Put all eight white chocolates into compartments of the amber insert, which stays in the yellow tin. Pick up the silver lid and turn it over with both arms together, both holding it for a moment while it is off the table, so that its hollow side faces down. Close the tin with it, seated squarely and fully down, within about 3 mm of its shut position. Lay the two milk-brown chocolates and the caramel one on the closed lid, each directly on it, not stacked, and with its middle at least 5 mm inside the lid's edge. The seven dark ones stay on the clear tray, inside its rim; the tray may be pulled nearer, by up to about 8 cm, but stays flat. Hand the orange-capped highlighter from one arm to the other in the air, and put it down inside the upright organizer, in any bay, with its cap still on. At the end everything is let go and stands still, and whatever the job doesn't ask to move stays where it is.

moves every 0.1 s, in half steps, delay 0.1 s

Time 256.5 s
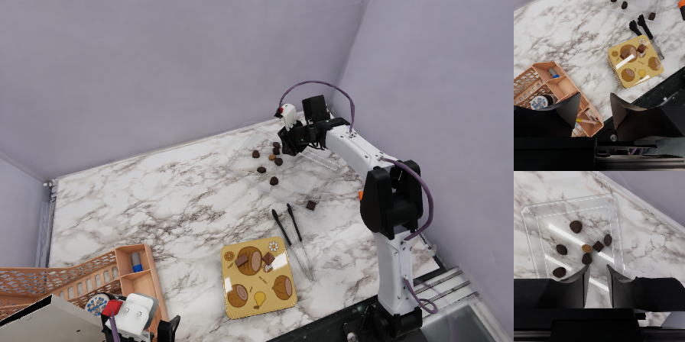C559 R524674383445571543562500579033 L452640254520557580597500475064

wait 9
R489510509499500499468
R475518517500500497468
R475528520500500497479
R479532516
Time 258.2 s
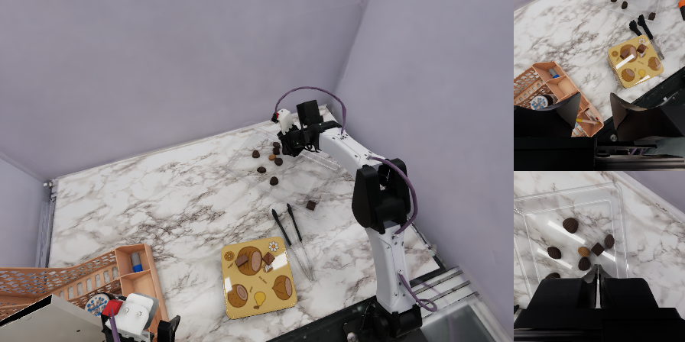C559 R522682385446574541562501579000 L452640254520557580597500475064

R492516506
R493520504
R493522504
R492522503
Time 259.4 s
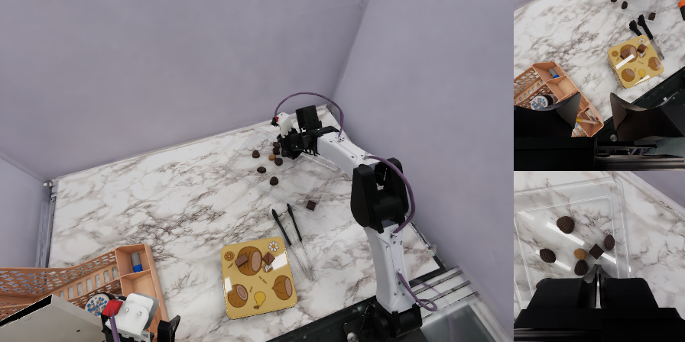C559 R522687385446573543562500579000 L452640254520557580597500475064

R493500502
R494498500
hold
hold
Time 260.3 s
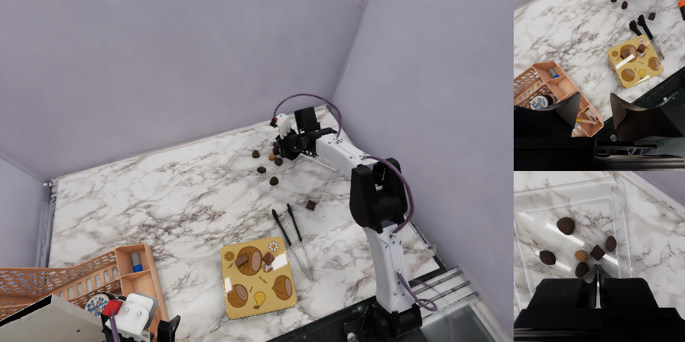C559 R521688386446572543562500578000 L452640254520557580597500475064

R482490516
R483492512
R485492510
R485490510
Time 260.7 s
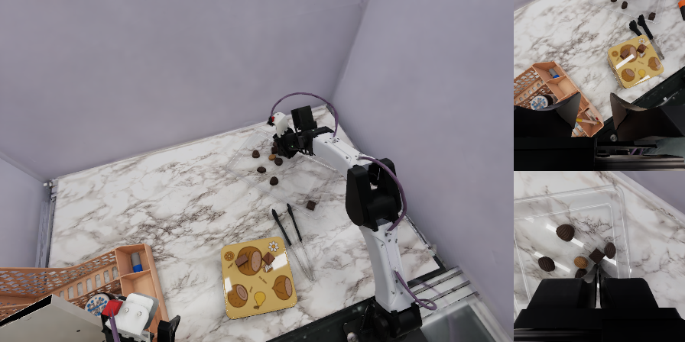C559 R519688388446572544562499578000 L452640254520557580597500475064

R486490512
R486490509
R490490507
R494492503
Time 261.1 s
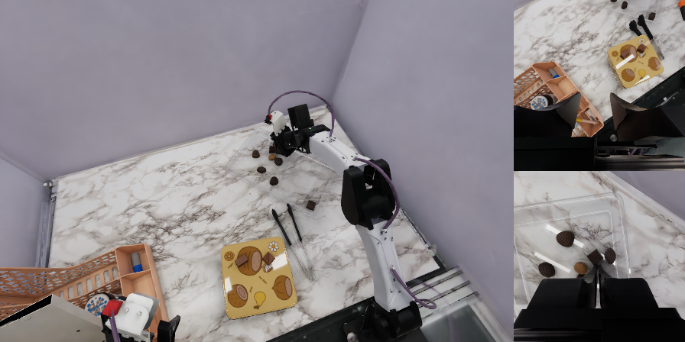C559 R516688390446572544562499578000 L452640254520557580597500475064

R497492500
R500492500
R500490500
R500490500
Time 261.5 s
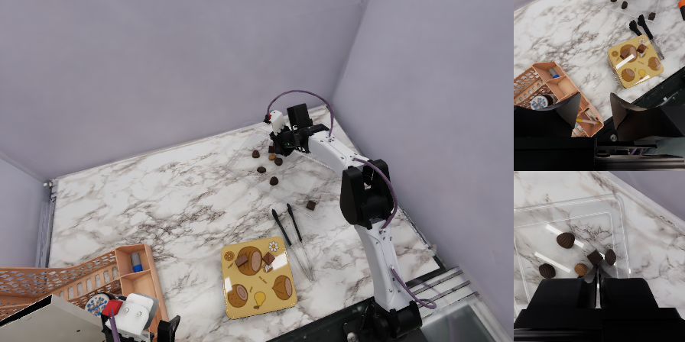C559 R516688390446572544562499578000 L452640254520557580597500475064

R500492500
R500494500
hold
hold
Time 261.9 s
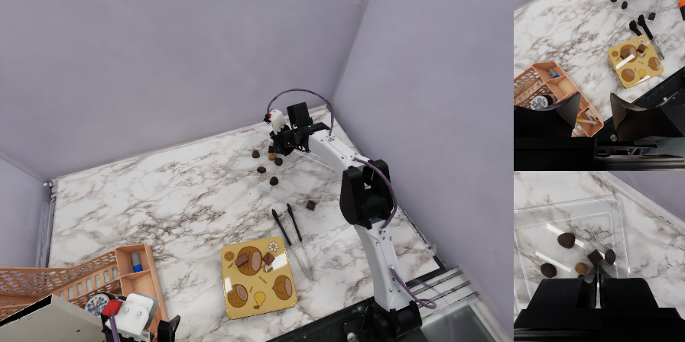C559 R516688390446572543562500578000 L452640254520557580597500475064

hold
R501490501
R503484500
R504476499
R506470500
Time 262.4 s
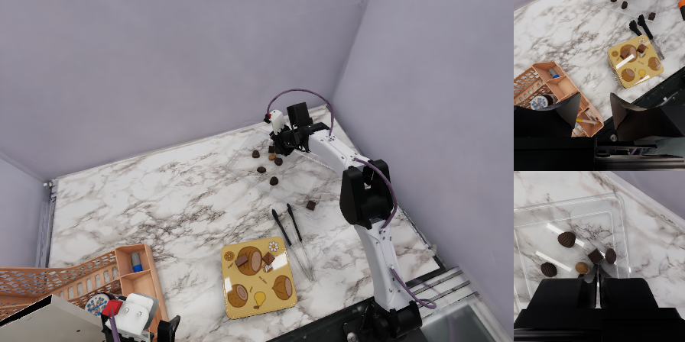C559 R516688389446573543562500578000 L452640254520557580597500475064

R507458501
R506448503
R504428504
R501414504
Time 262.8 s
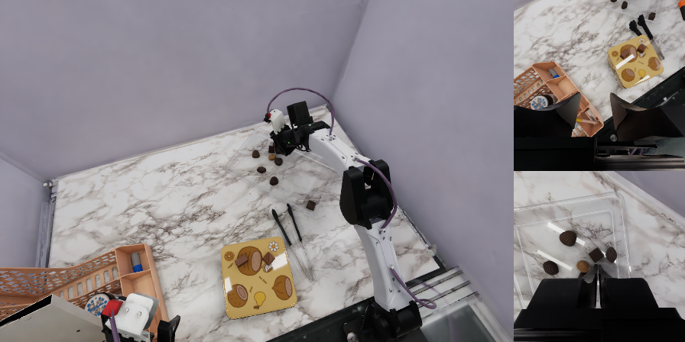C559 R516687389447574541562501578000 L452640254520557580597500475064

R499406501504502501540
R496410496501506499540
R494438477493516493540
R492462465489522489509
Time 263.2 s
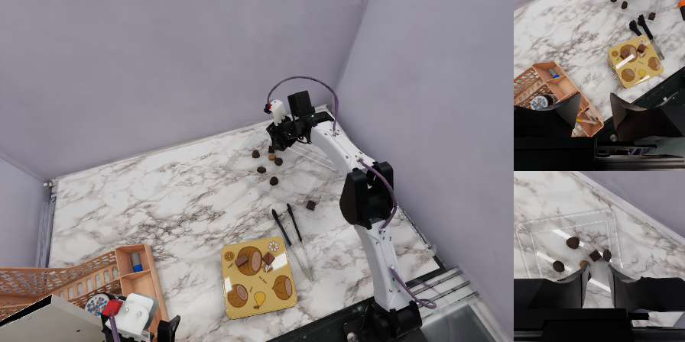C559 R516676390447573544563500577040 L452640254520557580597500475064

R494484463486520489506
R498490467489520489500
R505484477491520492500
R508484486496520493500
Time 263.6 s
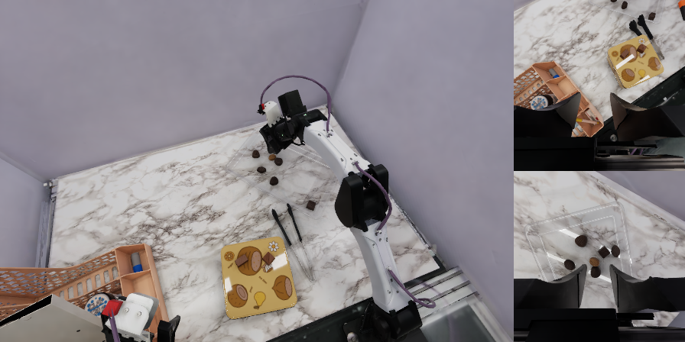C559 R513676385455579542569501572047 L452640254520557580597500475064

R507482487496518493500
R503482486496518493500
R500482483496518493500
R500486489499514496500
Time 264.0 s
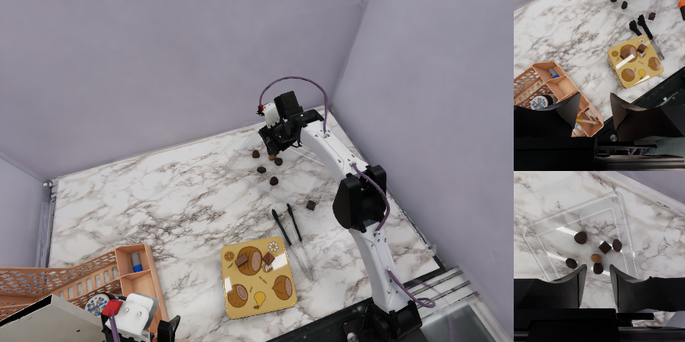C559 R513676383461582542575501566047 L452640254520557580597500475064

R506492491499510496500
R508490497
R510490498
R508490500
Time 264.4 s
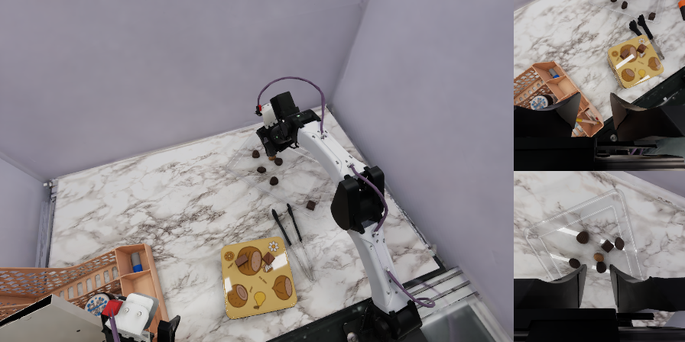C559 R512676382464583543577501564047 L452640254520557580597500475064

R506488500
R506488500
R506488500
R503488500
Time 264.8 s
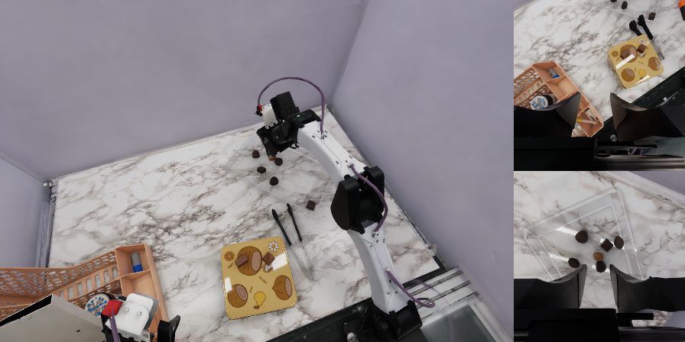C559 R513676382465583543578500563047 L452640254520557580597500475064

R503488500
R503488500
R503490500
R503490500
R500488500
R499486501
R499488501
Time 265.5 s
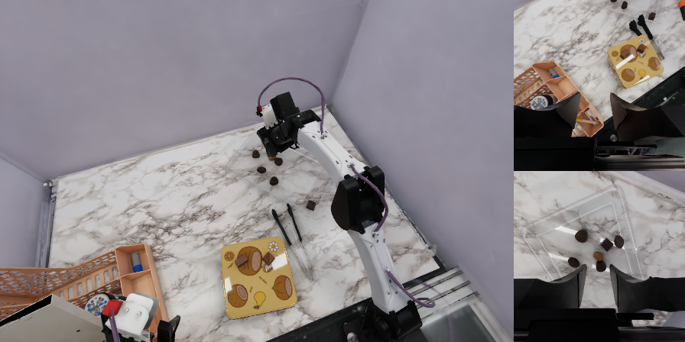C559 R513677381466584543578500563047 L452640254520557580597500475064

R500492503
hold
hold
hold
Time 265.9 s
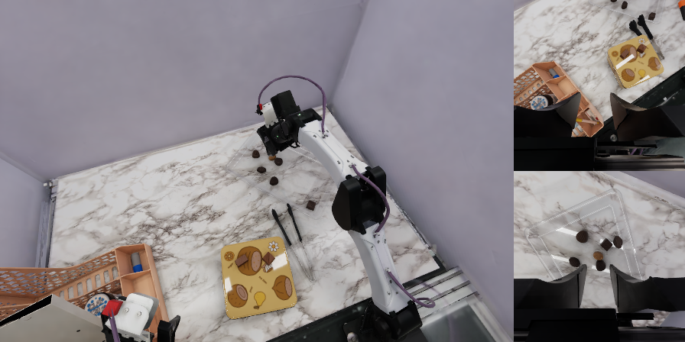C559 R513675381465583544578500563047 L452640254520557580597500475064

hold
R496520504500498500491
R492536509500498500491
R493536510500498500493
R492548511
R495560511
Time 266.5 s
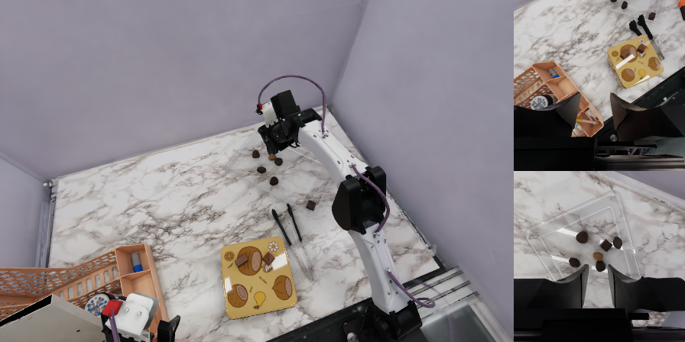C559 R513675382465583544578500563038 L452640254520557580597500475064

R493564510
R496570507
R497570506
R499576504
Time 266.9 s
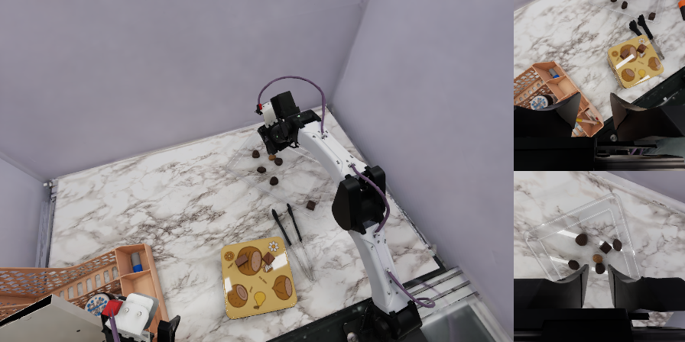C559 R512676383464582546578499563038 L452640254520557580597500475064

R499578501494500497500
R497574503
R497564506
R497562506
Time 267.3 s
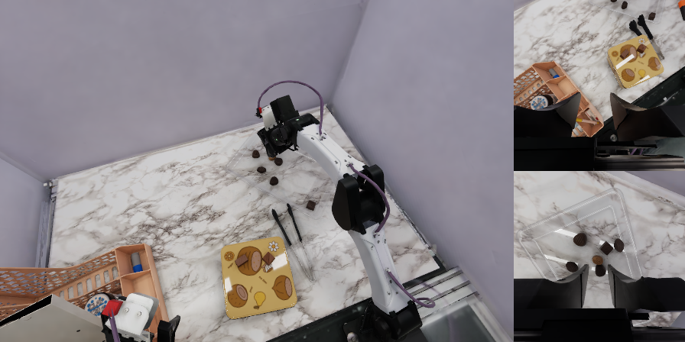C559 R512679383464582545578499563038 L452640254520557580597500475064

R497564503
R499564501
R500564500494500497500
R500560500494500497500
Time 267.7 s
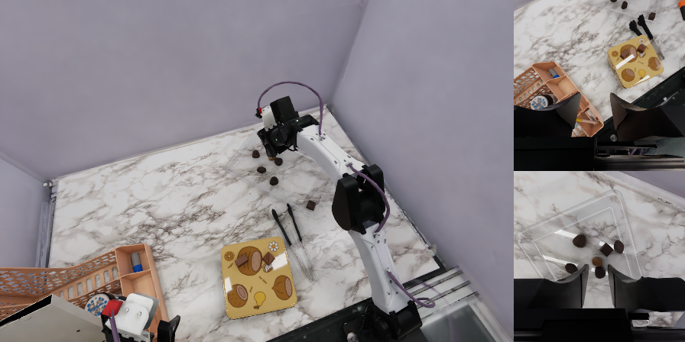C559 R512680383464581546578499563038 L452640254520557580597500475064

R500560500494500497500
R501558499494500497500
R500554497494500497500
R501546496494500497500
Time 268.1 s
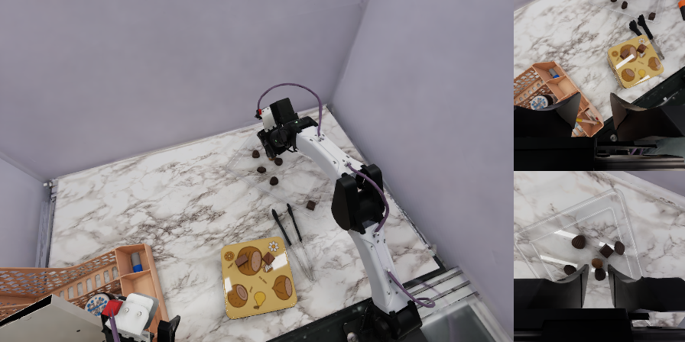C559 R512683384464581546578499563038 L452640254520557580597500475064

R500526497
R499502501
R499488504
R499488501
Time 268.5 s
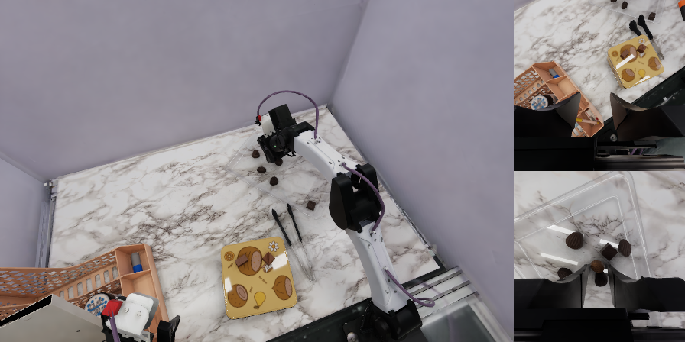C559 R512689383465583543578500563038 L452640254520557580597500475064

R499488501
R499490501
R499490501
R499490501
R499490501
R499490501
R499490501
R499490501
R499490501
R499490501
R499490501
R499492501
R500492500
R500494500
R501496499
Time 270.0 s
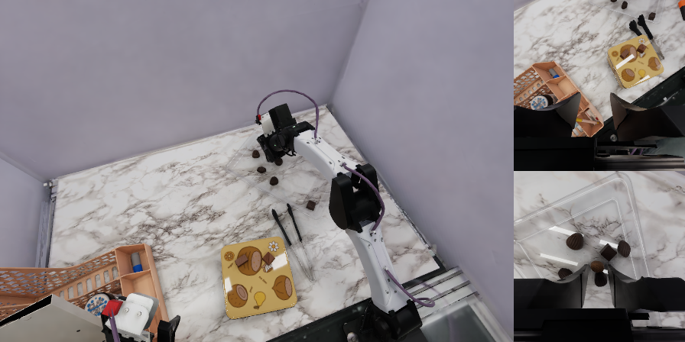C559 R512688383465583544578500563038 L452640254520557580597500475064

R501496499
R500496500500500500462
R500496500500500500462
R500496500500500500474
R500496500500500500474
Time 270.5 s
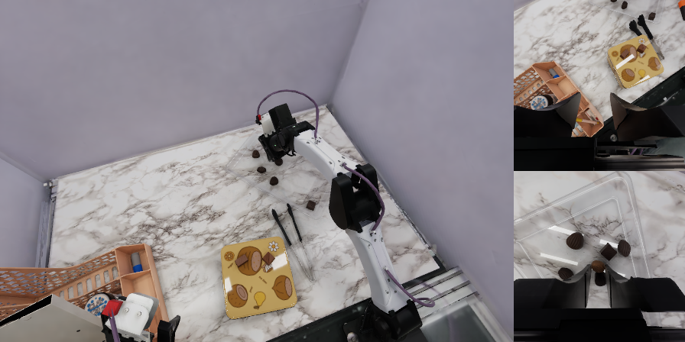C559 R512688383465583544578500563027 L452640254520557580597500475064

R500498500500500500474
hold
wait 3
R499486504
R497476506
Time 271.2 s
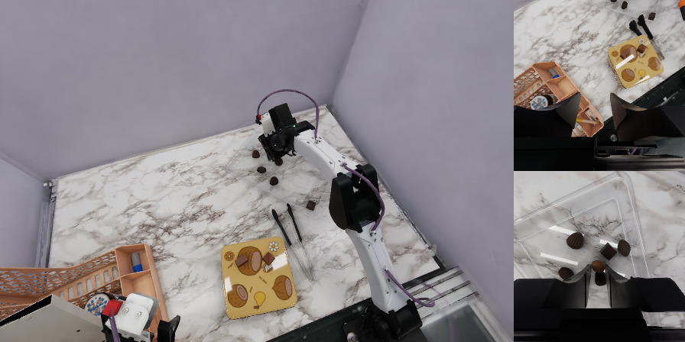C559 R512688383465583543578500563027 L452640254520557580597500475064

R497464506
R500472500
R505476477493498496490
R509476459489498495490
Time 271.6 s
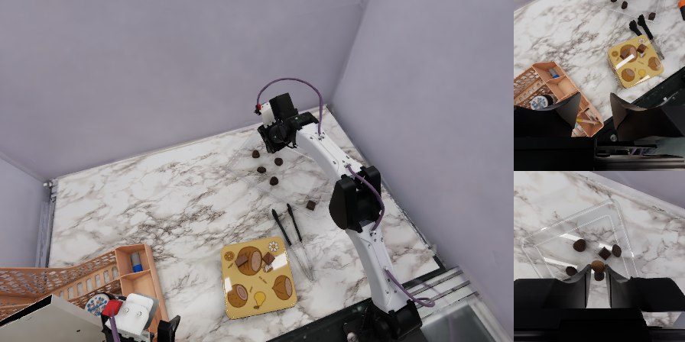C559 R511677386463580548578499563027 L452640254520557580597500475064

R507464432489498495490
R501434412493496496490
R493420401
R484418407503494503490
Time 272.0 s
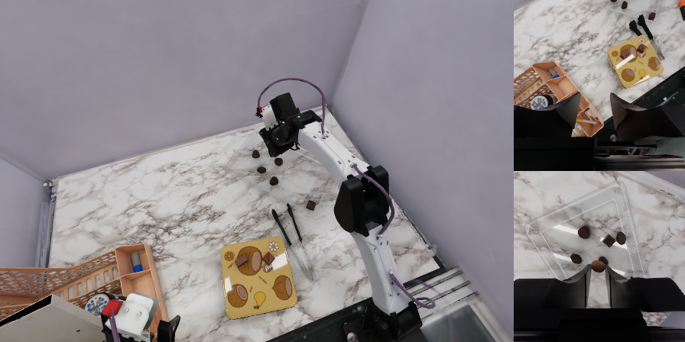C559 R513673377466584542578500563027 L452640254520557580597500475064

R485446424
R488482427
R490510424499498499490
R490520412
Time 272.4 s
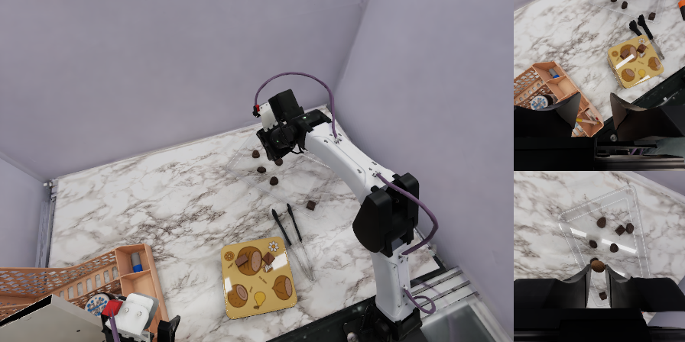C559 R511661363463583542576500565027 L452640254520557580597500475064

R484510410500496500490
R479496415506496503490
R480494417507498504490
R486498445507500504490
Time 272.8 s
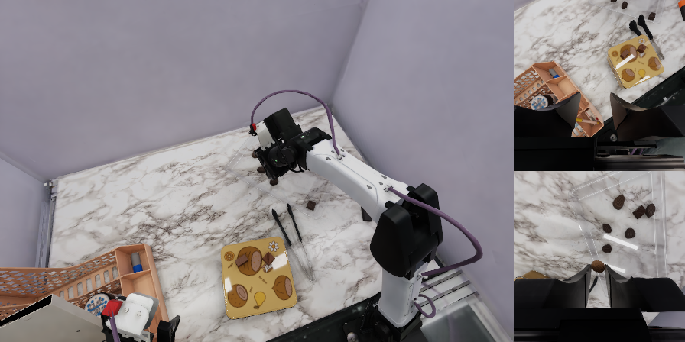C559 R509662348463584539574501568027 L452640254520557580597500475064

R488504444
R489510439504500501490
R492516420
R491514435
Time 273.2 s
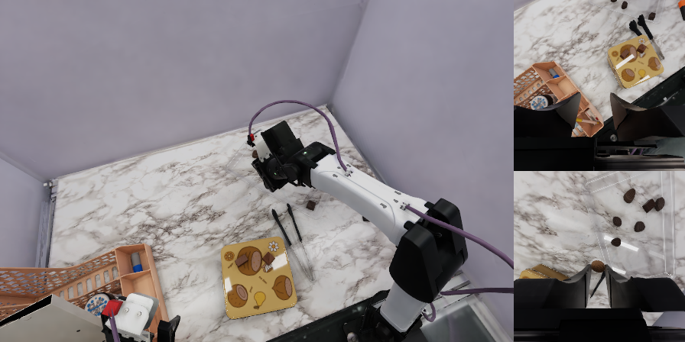C559 R508661338462583540573500568027 L452640254520557580597500475064

R489506437501500501490
R491508438
R495518419500500500490
R493518432
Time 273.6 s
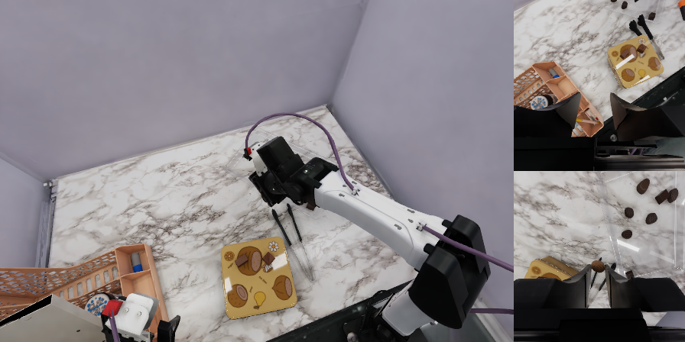C559 R506660326461583540572501569027 L452640254520557580597500475064

R492514434
R493512435
R496520418500502497490
R496520432
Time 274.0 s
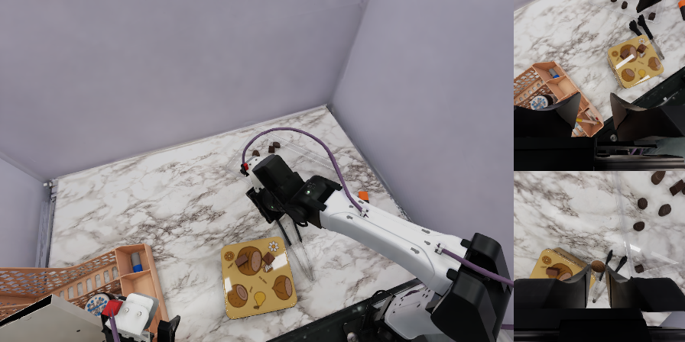C559 R504659315459582539570501571027 L452640254520557580597500475064

R496516435
R500520434499504496490
R502526418498502493490
R500524431
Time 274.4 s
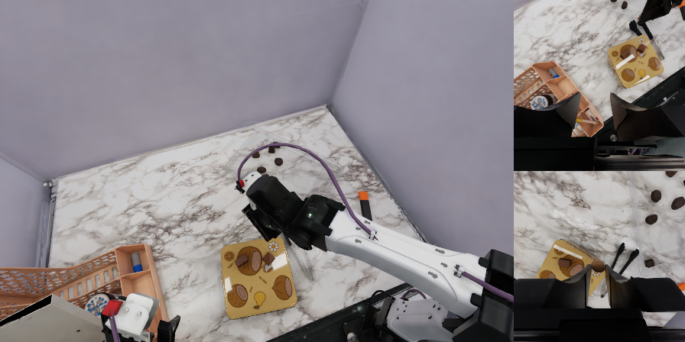C559 R502658304457582539569501572027 L452640254520557580597500475064

R505522432498502493490
R510526432498504493490
R511530416497504492490
R510530429497502492490
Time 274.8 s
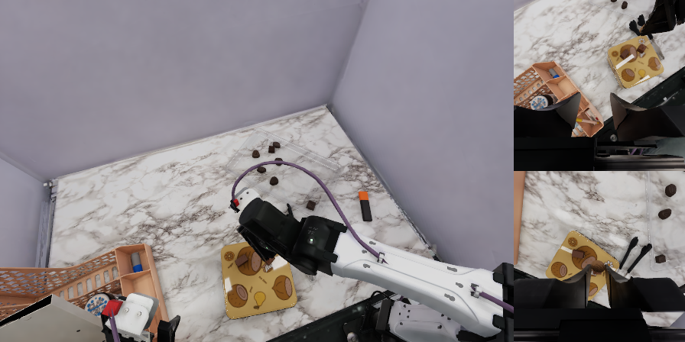C559 R500657292455581538567502574027 L452640254520557580597500475064

R510530432498504490490
R512534433498506490490
R514538430500506489490
R513550426500504489490
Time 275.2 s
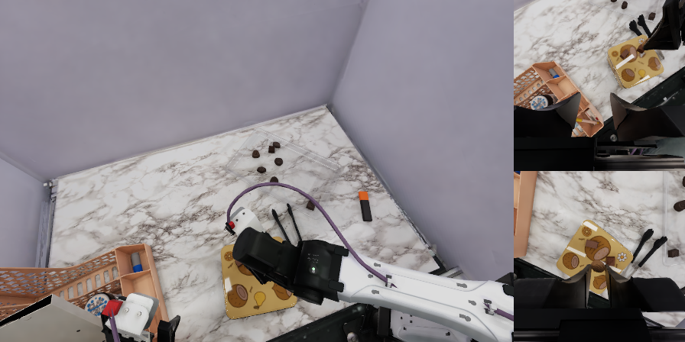C559 R498657280454581537566503575027 L452640254520557580597500475064

R516558443501508490490
R518556467501510490490
R514560480503508491490
R507554490503508494490
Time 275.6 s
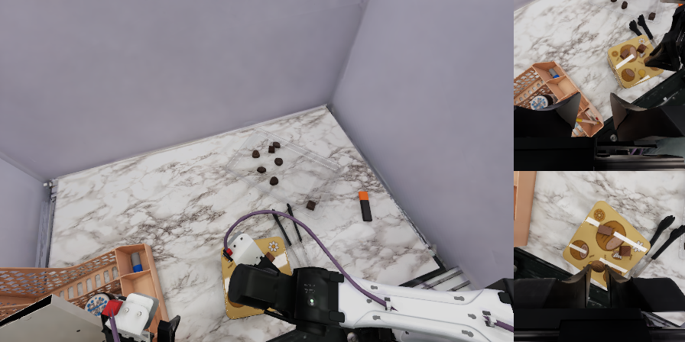C559 R498661270456582535565502576027 L452640254520557580597500475064

R506554491504506496490
R506556494503504494490
R504554501503504494490
R506554506504504493490
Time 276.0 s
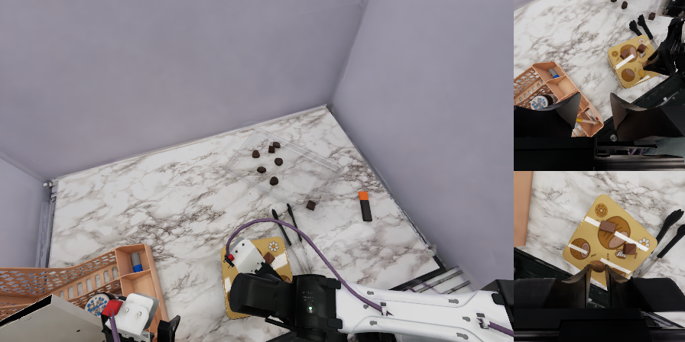C559 R499664268456582536566503575027 L452640254520557580597500475064

R506548506504504493490
R507552504504502490490
R507554504504502490490
R510556504503502489490
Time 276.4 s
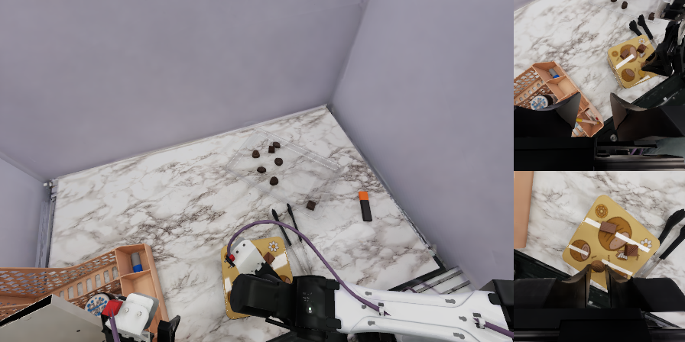C559 R498666268454581537567504574027 L452640254520557580597500475064

R511556503503502489490
R511554503503502489490
R511550503503502489490
R511548503503502489490
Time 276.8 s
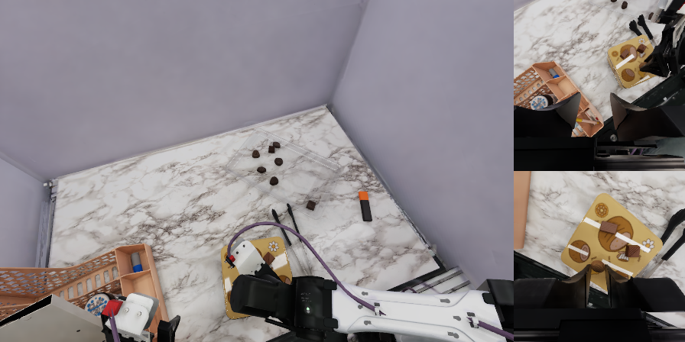C559 R498668268454581537567504574027 L452640254520557580597500475064

R513546504503502489490
R513544504503502489490
R514544503503500489490
R514544503503500489490
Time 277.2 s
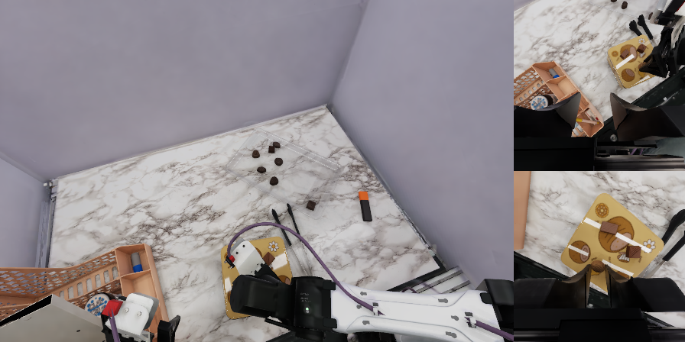C559 R497668268454581537567504574027 L452640254520557580597500475064

R514538503503500489490
R509522503503500491490
R500504503
R496496501
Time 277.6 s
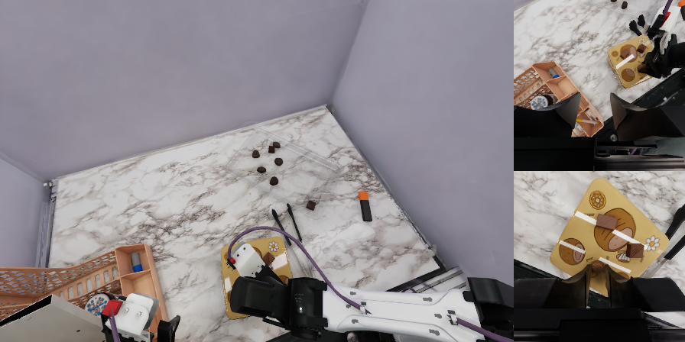C559 R500674269459583537568500574027 L452640254520557580597500475064

R497498500
hold
hold
R500498500500500500514
R499498501500500500508
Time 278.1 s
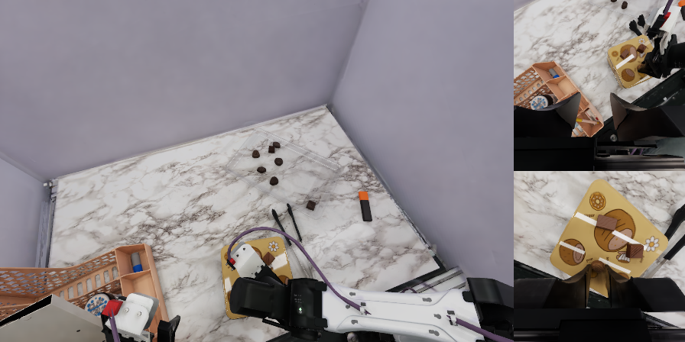C559 R499674269459583538568500574027 L452640254520557580597500475064

R500498500500500500507
hold
hold
hold
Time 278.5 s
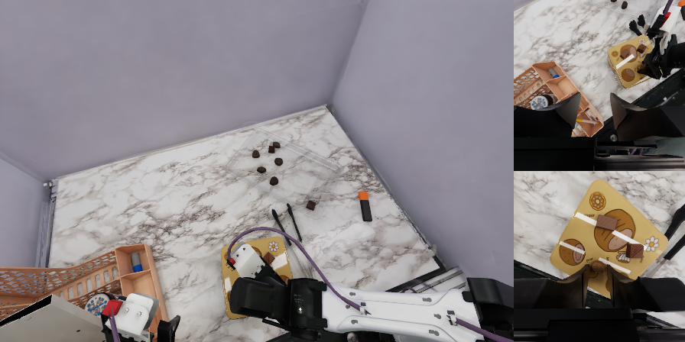C559 R499674269459583538568500574035 L452640254520557580597500475064

hold
R504466504
R509436508499502501500
R529422522497508500515
R550418535494514500515
R577444547491520497511
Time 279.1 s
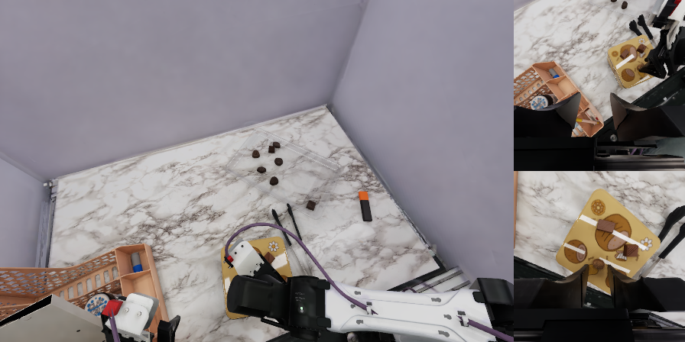C559 R499667270459583539569500573043 L452640254520557580597500475064

R593468554487524493500
R590488548484522493500
R590500542483520492500
R591506538482518493500
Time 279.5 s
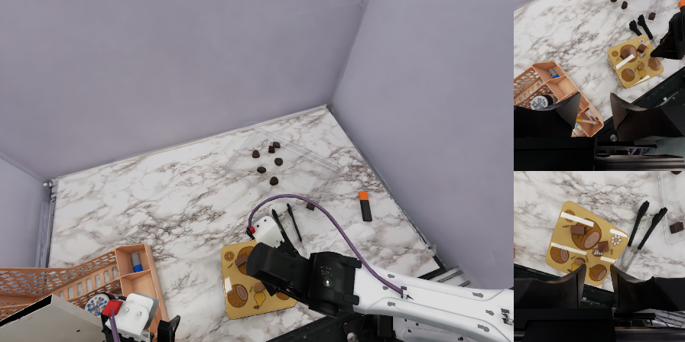C559 R510661280465584542578502562049 L452640254520557580597500475064

R595512537482518493500
R574512519486512495500
R570510517484510496500
R570510520484512496500
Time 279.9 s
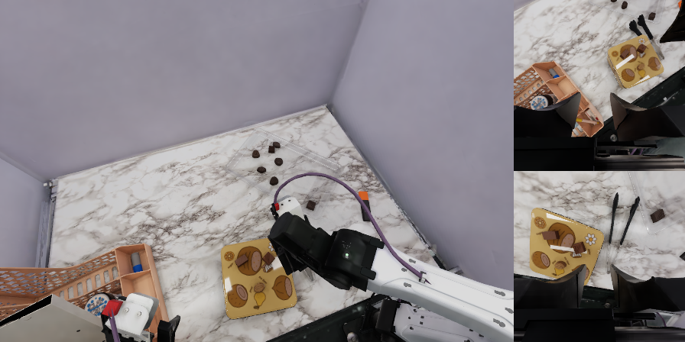C559 R521661288472586542586503551049 L452640254520557580597500475064

R582510530482516496500
R568510522486512497500
R565510516486510497500
R565510516484510499500
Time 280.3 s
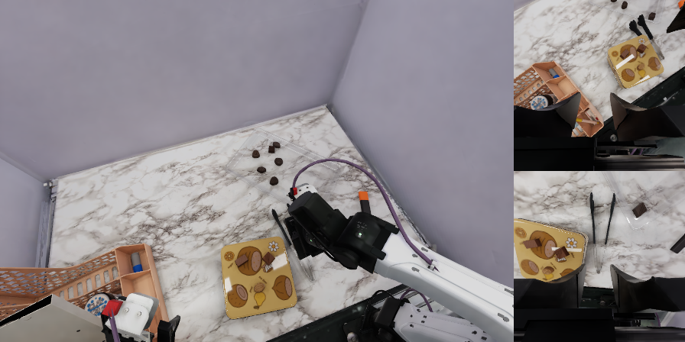C559 R531661295478589541591503542049 L452640254520557580597500475064

R578510526483516497500
R564508517486512497500
R558508515484510499500
R555506520484510499500
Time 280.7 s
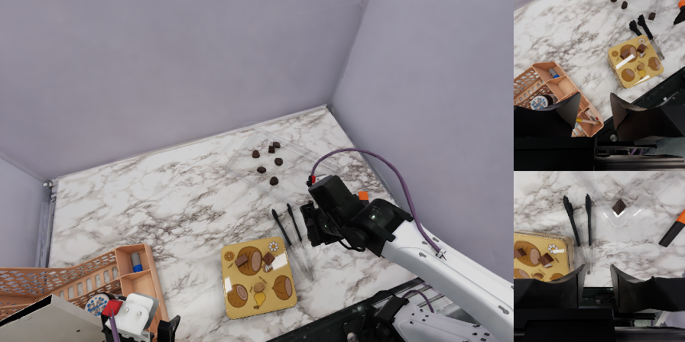C559 R541662301484591539595503532049 L452640254520557580597500475064

R570506534483516500500
R554502527486512500500
R549500528487510502500
R549498528487510502500
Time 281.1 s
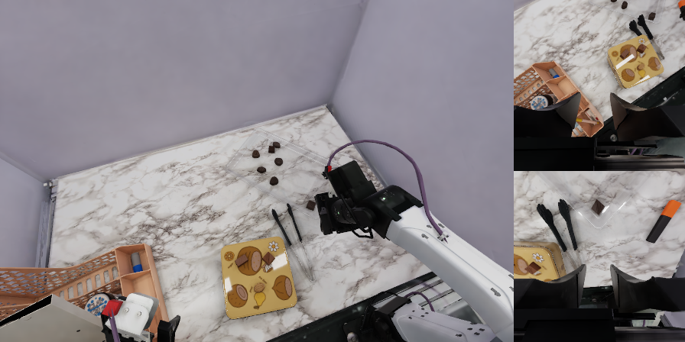C559 R551663307490593536598502522049 L452640254520557580597500475064

R563498539486516503500
R551500528489514503500
R550502526489512503500
R550502526489512503500
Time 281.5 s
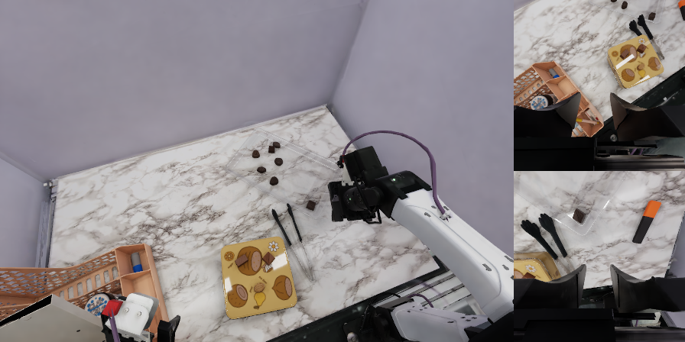C559 R560663314495594533599502512049 L452640254520557580597500475064

R560502539486516503500
R573508546486520503500
R570512543486518503500
R560512533489514503500
